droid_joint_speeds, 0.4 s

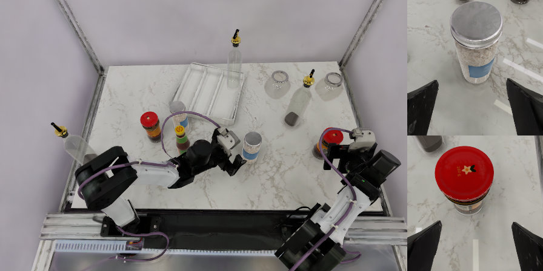R joints -48 42 22 -17 -40 -28, 227 -408 117, 89 -2 -46, 0 -100 4, 84. L joints -57 92 35 41 0 1, 241 -62 110, 53 -80 -28, -84 -55 0, 84. Camera -174 0 949, 49 6 -87, 2 -100 -5

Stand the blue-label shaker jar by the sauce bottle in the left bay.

[0.01, -0.03, 0.00, -0.01, 0.01, 0.00, 0.00, 0.00, 0.01, 0.00, 0.01, 0.00, 0.00, 0.00]
